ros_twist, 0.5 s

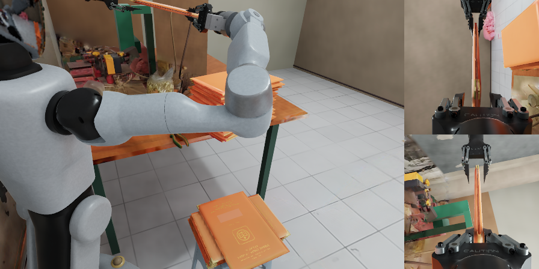R 558 -200 482, 50 87 6, 15 -15 98, 16. L 552 -2 513, 68 -70 -21, -14 15 -98, 47. Camera -380 -614 590, 80 30 -52, 36 -93 1

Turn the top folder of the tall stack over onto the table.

right_twist: {linear: {x: 0.000, y: 0.000, z: 0.000}, angular: {x: 0.00, y: 0.00, z: 0.00}}
right_gripper: {position: 0.000}
left_twist: {linear: {x: 0.012, y: -0.013, z: -0.004}, angular: {x: 0.00, y: 0.00, z: -0.01}}
left_gripper: {position: 0.003}
